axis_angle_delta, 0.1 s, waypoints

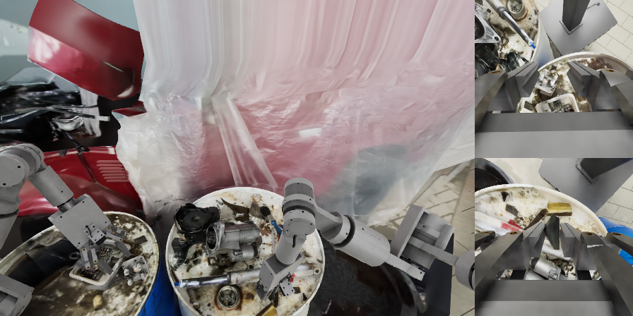R 409 -83 101, 10 7 -99, -55 84 1, 23. L 448 345 189, -13 -33 -93, -82 57 -9, 44. Base. Camera 102 2 786, 82 1 -58, 1 -100 -1

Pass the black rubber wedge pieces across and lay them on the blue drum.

right position: -0.4 -1.4 0.8; rotation: -0.02 0.03 1.00 13.8; gripper: 0.0
left position: 0.0 0.0 0.0; rotation: 0.84 0.54 0.08 0.4; gripper: 4.3
base: 0.0 0.0 0.1
